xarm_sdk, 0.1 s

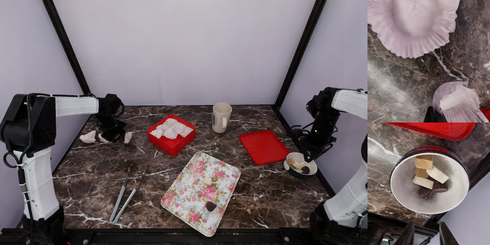R 246 -471 115, -17 -5 -98, 43 -90 -3, 31. L 410 304 44, 18 -11 -98, 86 -46 21, 4. Camera -171 -3 652, 76 1 -65, 0 -100 -1
right.set_servo_cartesian([245.5, -471.5, 115.2, -178.4, 10.3, 26.0])
right.set_gripper_position(280)
left.set_servo_cartesian([409.8, 303.6, 44.0, 167.9, 0.5, 61.5])
left.set_gripper_position(37)

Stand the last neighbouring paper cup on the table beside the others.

right.set_gripper_position(273)
left.set_servo_cartesian([412.9, 308.6, 25.5, 171.0, 0.2, 61.1])
left.set_gripper_position(32)
